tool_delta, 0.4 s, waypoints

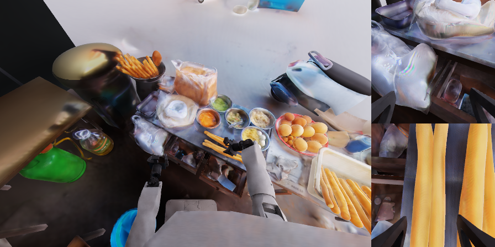R 312 921 353, -47 85 23, 44 0 90, 59. L -183 878 286, 0 34 94, 100 0 0, 89. Base. Camera 994, 0 85 53, 100 0 0

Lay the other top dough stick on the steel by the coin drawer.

R504482413499500500501 L500500500
